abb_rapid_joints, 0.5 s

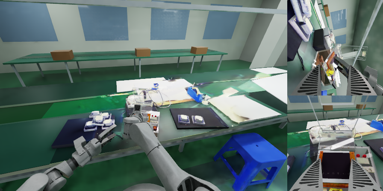R joints -56 17 -32 -83 20 -37 -52, 529 45 136, 83 -11 -54, -13 -99 0, 87. L joints 84 43 11 -81 -104 22 -39, 398 211 133, 81 -59 0, -13 -18 98, 85. Base. Camera -118 26 685, 87 0 -50, 0 -100 1
T_ROB_R: MoveAbsJ [-55.6,16.7,-31.8,-82.9,19.9,-36.6,-52.4], vmax, fine, tool0;
T_ROB_R: g_MoveTo 87.0;
T_ROB_L: MoveAbsJ [84.4,42.9,11.3,-80.7,-103.6,21.8,-38.8], vmax, fine, tool0;
T_ROB_L: g_MoveTo 84.7;
Set_base [0.0,0.0,0.0];

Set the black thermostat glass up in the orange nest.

T_ROB_R: MoveAbsJ [-54.9,16.0,-32.1,-81.7,21.2,-35.6,-52.4], vmax, fine, tool0;
T_ROB_R: g_MoveTo 76.3;
T_ROB_L: g_MoveTo 86.1;
Set_base [0.0,-0.2,0.0];
